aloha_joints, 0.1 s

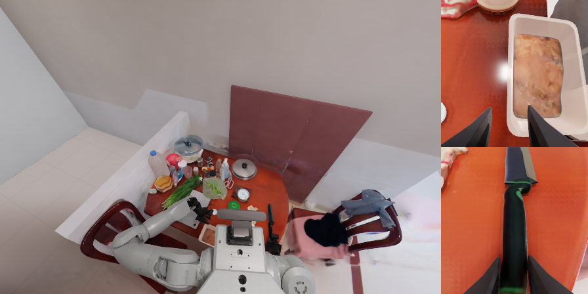R joints 51 -7 -5 123 -12 -18 -4, 283 -288 18, 81 -6 -58, -8 -100 -1, 28. L joints 24 65 -53 -114 13 16 70, 346 179 124, -31 -55 -77, -94 31 16, 36. Camera -97 57 1383, 69 4 -72, 6 -100 -1
[0.414, 1.137, -0.931, -1.985, 0.234, 0.276, 1.214, 0.40, 0.886, -0.119, -0.091, 2.148, -0.203, -0.319, -0.069, 0.31]

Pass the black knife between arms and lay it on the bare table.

[0.407, 1.141, -0.932, -1.986, 0.238, 0.270, 1.211, 0.40, 0.884, -0.121, -0.092, 2.142, -0.201, -0.321, -0.069, 0.48]
